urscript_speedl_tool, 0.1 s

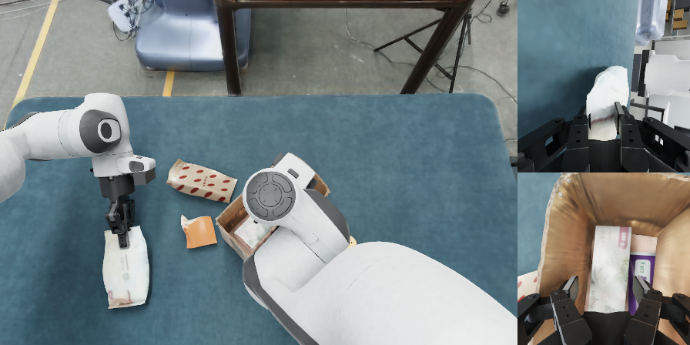R 33 772 256, 6 96 29, 78 14 -61, 63. L -317 825 184, 9 53 -84, 6 -85 -53, 24. Camera 888, -1 92 39, 100 1 0

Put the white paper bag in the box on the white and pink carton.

speedl(in_tool([0.000, 0.000, -0.089, 0.00, 0.00, 0.00]), a=5) # right
rq_move(66) # right
speedl(in_tool([0.042, 0.154, -0.136, 0.37, -0.15, 0.13]), a=5) # left
rq_move(255) # left
